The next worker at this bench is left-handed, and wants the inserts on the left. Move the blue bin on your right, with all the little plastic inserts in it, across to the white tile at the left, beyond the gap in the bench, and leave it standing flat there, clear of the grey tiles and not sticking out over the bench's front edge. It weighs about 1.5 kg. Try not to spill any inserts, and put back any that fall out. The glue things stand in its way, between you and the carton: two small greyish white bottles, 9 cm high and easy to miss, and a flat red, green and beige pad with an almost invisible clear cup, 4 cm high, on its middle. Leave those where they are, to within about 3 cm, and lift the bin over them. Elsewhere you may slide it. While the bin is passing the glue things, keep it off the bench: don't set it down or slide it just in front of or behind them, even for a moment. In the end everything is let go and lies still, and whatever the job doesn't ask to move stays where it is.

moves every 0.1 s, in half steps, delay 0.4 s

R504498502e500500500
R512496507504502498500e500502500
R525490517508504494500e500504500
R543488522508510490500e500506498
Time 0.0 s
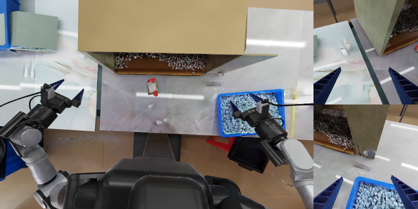C592 R605689253472560575594501534104e619602150 L402686268535556575590502457103e394659155

R557484527509512488500e500506498
R569480529513514485500e502508498
R583478530513518481500e502510498
R593478526511520479500e502510500
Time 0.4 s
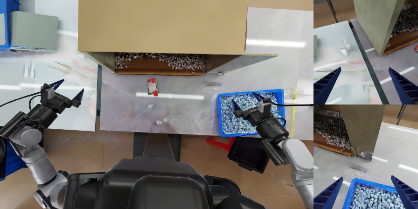C592 R608688255475558577595497532104e619602150 L402686268535556575590502457103e394659155

R601474524511520477500e502512500
R611476517509522478500e502514500
R615478509507524476500e502516500
R620482499503528474500e502518500
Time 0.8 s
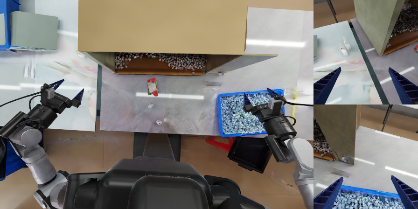C592 R621684261489554583596485523104e620604150 L402686268535556575590502457103e394659155

R620488489497528476500e502520500
R615494479493528478500e502520502
R613500467491528482500e502520502
R604510459487526485500e502520502
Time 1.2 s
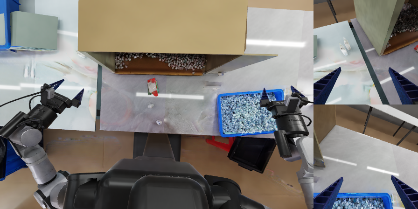C592 R646679264514548587594465504104e620607150 L402686268535556575590502457103e394659155

R596518452481526487500e502520504
R580526446478524491500e502520506
R566532443478520495500e502520506
R551538442476518501500e502520506
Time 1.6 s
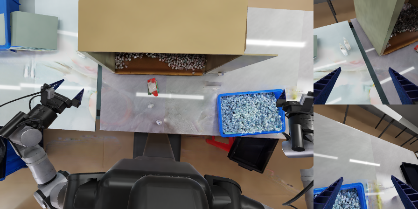C592 R670678259538549579586450489104e620610151 L402686268535556575590502457103e394659155

R539544442474514505500e502520508
R524544449474510507500e502518510
R512548449474508511500e502518510
R498546458477502513500e500518510
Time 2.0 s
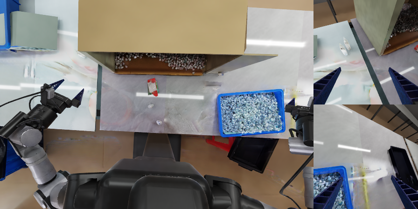C592 R685684248552558562581443485104e621615152 L402686268535556575590502457103e394659155

R490544462479500515500e500516508
R483542469483498517500e500514510
R479538475485496517500e500512508
R475534477487496517500e500512508
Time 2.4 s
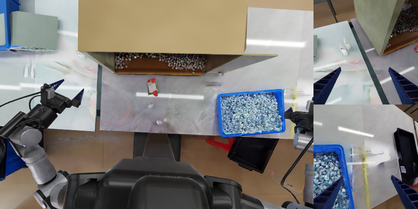C592 R689694237551572547584446492104e621618154 L402686268535556575590502457103e394659155

R473526485489496515500e500512508
R475522489491494512500e500510508
R478518493495494512500e500506506
R486514493494498508500e500506504
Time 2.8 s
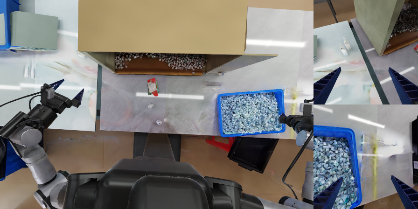C592 R685702232540583538590456501104e622621156 L402686268535556575590502457103e394659155

R492508494e500504504
R496504498e500502500
R498504498
R498502496
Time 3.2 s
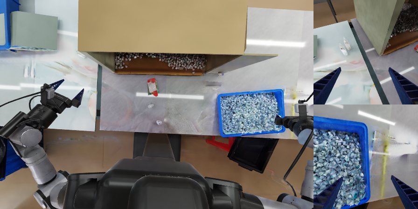C592 R680706230531589534593464507104e622623157 L402686268535556575590502457103e394659155

hold
hold
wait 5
R502510508500498500460 L512502497496498500460
R505518514500498498460 L522506493490496500460
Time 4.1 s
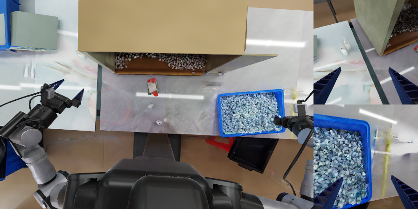C592 R680707229531589533593465508104e622623157 L402686268535556575590502457103e394659155

R507522518502500498460 L530506491488498503460
R507520522502500498460 L530506491490498502460
R507518520502500496471 L530506491490498502471
R507518522504500496487 L530508491488496503488
R507522520 L530506493488498501500
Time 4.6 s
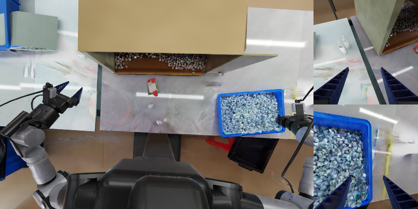C592 R680709230531589533593465509070e622624158 L403687268533558574591501459070e394658155

R509520520502498498500 L530504493490498500500
R511518518 L528504493490498502500
R511520516 L532504493490498502500
R511520516 L530504493490498500500
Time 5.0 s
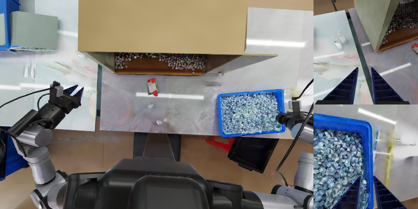C592 R681714233532589533593463508028e621629162 L410688266530566569593498462029e392657156

R511520516 L530504493490498500500
R509514514 L528504493490498500500
R506510510 L532504493490498500500
R506506510 L530504493488498501500
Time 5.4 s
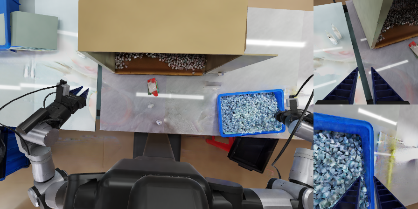C592 R682718235533588533592463509028e621633166 L414689264527570565594496465029e391656158

R506506510 L530504493490500500500
R506506510 L526504495490498502500
R506508510 L528504493490498500500
R506508510 L530504495490498500500
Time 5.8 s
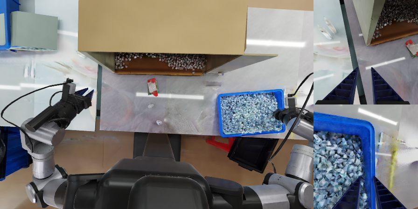C592 R684722237533588534592463509028e620636169 L421691262526576559595492469029e389655163

R506506510 L528506493490498500500
R506504508 L530502493490500500500
R504504506 L528504493490498500500
R502506504 L528504495490498500500
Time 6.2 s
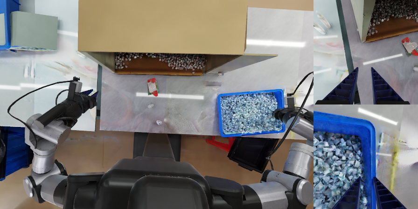C592 R684724238533588534592463509028e619638171 L426692261524581553595490472029e387655169

R500506504 L528504493490498498500
R500506502 L518502497
R498506502500500498472 L516502495496500500500
R498506500500500498472 L518502493494500500500e491484520
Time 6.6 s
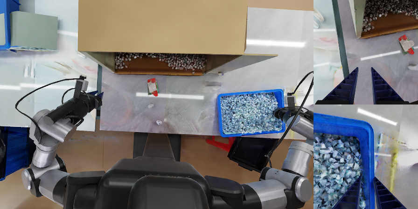C592 R685725239533588534592462509028e619639173 L431693259523584548596488474029e387654175

R496502502500498500485 L520502495494500500500e489480523
R496502502500498500485 L518504495494500500500
R498502502500500500485 L516502495494500500500
L514502495
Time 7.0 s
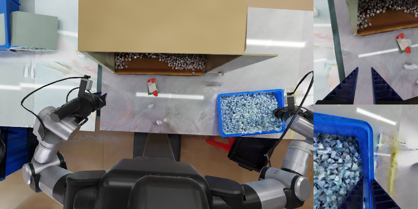C592 R686725239534588534592461508015e619639173 L435694258523587544596486477029e387654179

L510502498496500500500
L510502496e491480512
L510500498496498500500e488476511
L510502496
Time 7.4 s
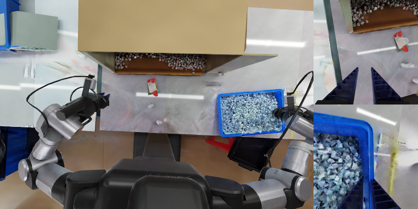C592 R686725239534588534592461508016e619639173 L439694257523589540596485478029e385652184

L508502496
L508502496498500500500
L508500498
L508500498498500498500e492484508
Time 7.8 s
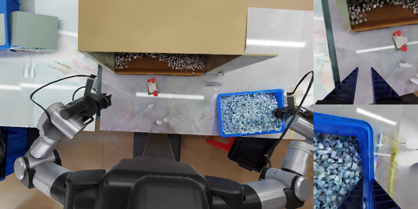C592 R686725239534588534592461508016e619639173 L441695256523590538597484480029e385649187

L508502496e490482506
L504502498
L506500498498500500500
L506500500
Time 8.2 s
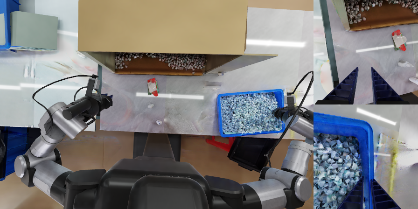C592 R686725239534588534592461508016e619639173 L443695255523590537597484480029e385649188

L506502498498500500500
L506502498
L506500498498500500500e496486510
L506500498e494484510
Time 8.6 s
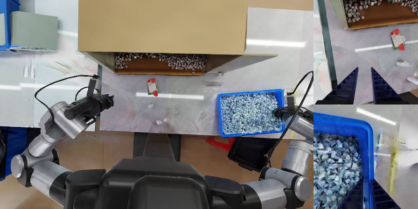C592 R686725239534588534592461508016e619639173 L444695255523590536597483480029e384647189

L504500500498500500500
hold
hold
hold
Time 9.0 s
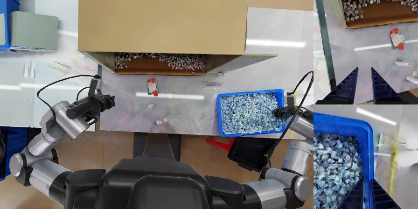C592 R686725239534588534592461508016e619639173 L445695254523591534597483481029e384646190

hold
hold
hold
hold
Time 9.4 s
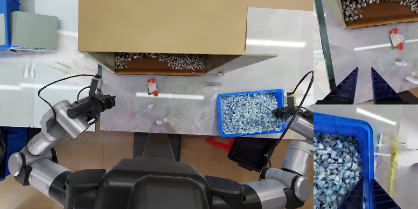C592 R686725239534588534592461508016e619639173 L446695254523591534597482481029e383645191

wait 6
R490502500500500504490 L512502493498498500500
R480502501498500506490 L522502489
R474502501498500508490 L530500489498500498500
R474502501498500508490 L528502489
R474502499498502508490 L528502489498500500500e503492522
R474502497498502508490 L527502487e501488524
R474502497496502508490 L527500487498500500500
R474502497496502508490 L529500487496500498500
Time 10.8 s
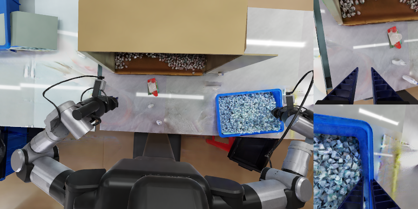C592 R683725240531589533593464509015e619639173 L449696252523592532597482483029e385647194

R474502499498500508490 L528500489
R474502499498500508490 L528500489498500498500e505490524
R474502497496500508490 L527502487496498500500e505486528
R474502497496502508490 L526500489
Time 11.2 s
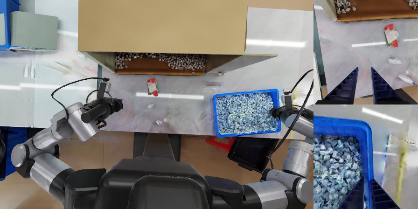C592 R679725239528590532594468508014e619638172 L454697250522593530597482485029e386646198

R474502497498502508490 L527500487498502498500
R474502499498500508490 L529502487
R474502497496502508490 L527502487498500500500e509490526
R474502497496502508490 L527500487498498500500e507482530
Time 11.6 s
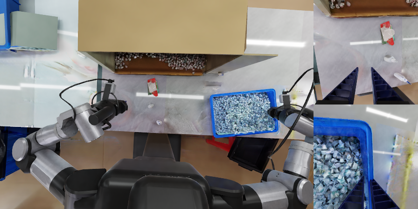C592 R674725240523592531596473508014e619637171 L460697247522594528597481487029e388645203

R472502499498500508490 L528500489498500498500
R500500500500500500490 L500500500500500500500
R500500500500500500490 L500500500500500500500
L506500498
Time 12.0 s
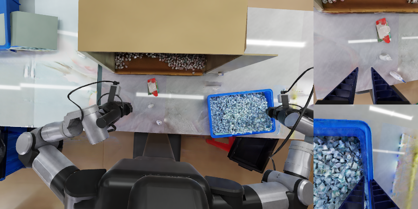C592 R670725239520593530597477507013e620637171 L465698244522594526597480489029e390646207

L506500498
hold
hold
R494496498 L512500495
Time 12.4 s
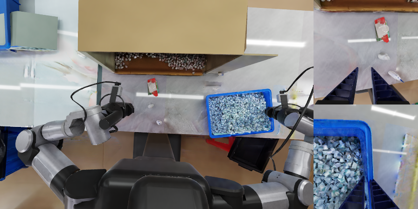C592 R669725240518594529597479508012e620637171 L467698244522594525597480489029e391645209

R486492499 L524502489498498498500
R480492501500500502490 L529502487
R478492505498498506490 L527500487496500500500e513486529
R478492505498500506490 L527500487e511478534
R478492507500500506490 L526500491498500500500
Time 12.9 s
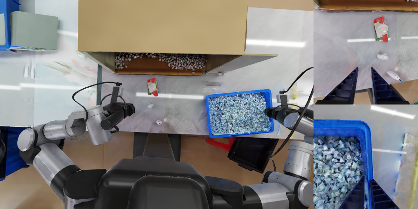C592 R668725239518594529597479507013e620637170 L468698243522594525597480490029e392646211

R478492507500498506490 L528502489
R478492507498500506490 L526502489498500498500
R478492507498500506490 L526502489496500498500e513484523
R476492509500500506490 L526502489e513478529
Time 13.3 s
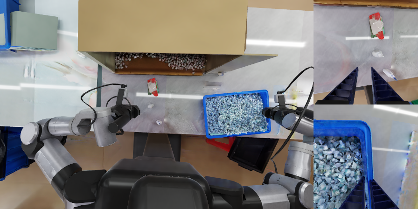C592 R664725238515595528598482506012e620636169 L474698240522595523597479492029e396645216

R476492509500500506490 L524502491498498500500
R476492507498500508490 L527502487
R478494505498500508490 L528502489498500498500
R478494507500500506490 L528502489496500498500e519484523
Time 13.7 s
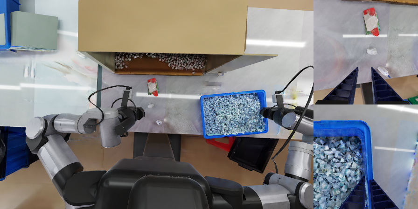C592 R660725238512596526599486506011e620636169 L479699238523595520597478493029e400645220

R478492509500500506490 L526502489e519478527
R474492509500500508490 L524500491498500500500
R476492509500500506490 L528502489
R474492509500500506490 L526502489498498498500
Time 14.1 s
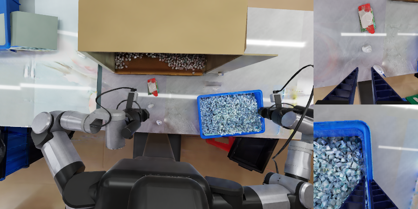C592 R655725238507597525599491506011e620636169 L484699235524595519597477494029e404646224

R474492509500500508490 L525502487496498498500e521486521
R476494507498500508490 L526502489e521480523
R478492509500500506491 L526502491498500500500
R478492509500500506491 L527502487
